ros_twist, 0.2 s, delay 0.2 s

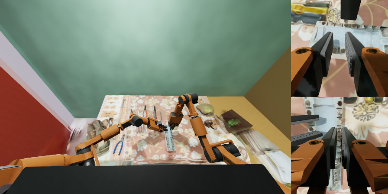R 458 -214 60, 1 0 -100, 0 -100 0, 6. L 467 -169 39, 10 -76 -64, -99 -12 -1, 16. Base. Camera 55 -1 791, 73 -1 -69, -1 -100 0

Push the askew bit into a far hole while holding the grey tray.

right_twist: {linear: {x: -0.006, y: -0.006, z: -0.010}, angular: {x: 0.00, y: 0.00, z: 0.00}}
right_gripper: {position: 0.000}
left_twist: {linear: {x: 0.000, y: 0.000, z: 0.000}, angular: {x: 0.00, y: 0.00, z: 0.00}}
left_gripper: {position: 0.017}
cmd_vel: {linear: {x: 0.000, y: 0.000}, angular: {z: 0.00}}
